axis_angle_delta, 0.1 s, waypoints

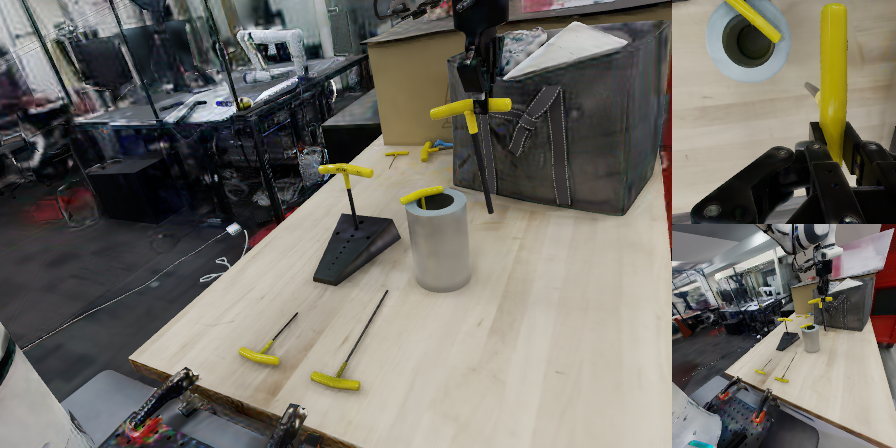R 660 -241 299, 9 4 -100, 99 -11 8, 17. Camera -35 -409 505, 72 51 -47, 47 -86 -20

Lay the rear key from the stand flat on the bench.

position: -6.6 -8.9 -1.6; rotation: 0.02 -0.63 0.78 7.7; gripper: 0.0
